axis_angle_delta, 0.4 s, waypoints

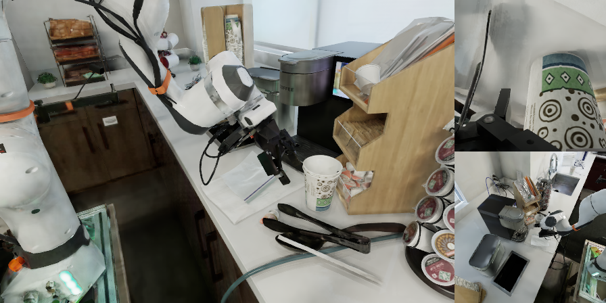R 562 -104 79, 33 -47 -82, 82 57 0, 88. Camera 194 -549 479, 34 80 -49, 90 -43 -8

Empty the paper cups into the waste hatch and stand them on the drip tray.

position: 3.7 -4.9 0.1; rotation: -0.86 0.48 -0.17 0.2; gripper: 8.8
